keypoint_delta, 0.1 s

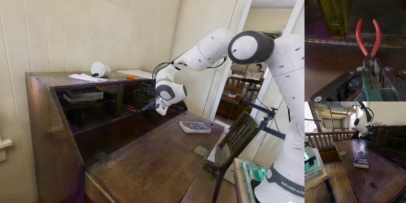R -23 393 900, -68 63 38, 51 3 86, 15. Camera 448, 5 33 94, 99 -16 0

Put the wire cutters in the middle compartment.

R452516536513501521500500495
